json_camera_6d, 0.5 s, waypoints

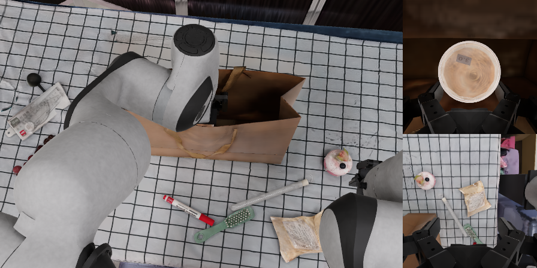R 286 139 791, -2 33 95, -14 93 -32, 85. L -10 -54 1008, 0 31 95, -100 -5 2, 75. Camera 1095, 0 -29 -96
{"right": {"position": [0.286, 0.139, 0.791], "rotation": [0.990, 0.141, -0.027, -0.143, 0.935, -0.325], "gripper": 0.085}, "left": {"position": [-0.010, -0.054, 1.008], "rotation": [-0.058, 0.949, -0.310, -0.998, -0.055, 0.020], "gripper": 0.075}}

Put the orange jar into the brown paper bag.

{"right": {"position": [0.286, 0.139, 0.791], "rotation": [0.990, 0.141, -0.027, -0.143, 0.935, -0.325], "gripper": 0.085}, "left": {"position": [-0.014, -0.050, 1.011], "rotation": [-0.054, 0.952, -0.302, -0.999, -0.050, 0.018], "gripper": 0.035}}
